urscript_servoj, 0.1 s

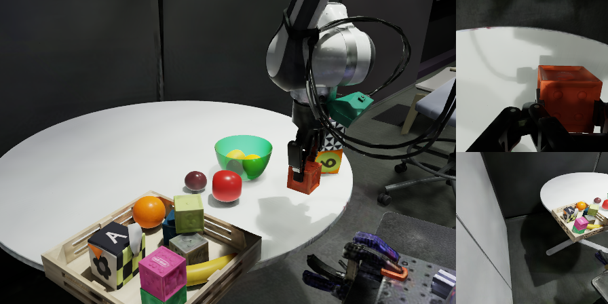R joints -25 13 -11 -146 12 159 -41, 365 -270 119, 1 1 -100, 8 100 1, 48. Camera 102 525 570, 44 -78 -44, -87 -49 0
servoj([-0.4326, 0.2275, -0.1839, -2.5493, 0.2069, 2.7838, -0.7193])
rq_move(115)

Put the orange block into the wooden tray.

servoj([-0.2716, 0.1277, -0.1859, -2.5573, 0.0808, 2.6983, -0.4498])
rq_move(230)
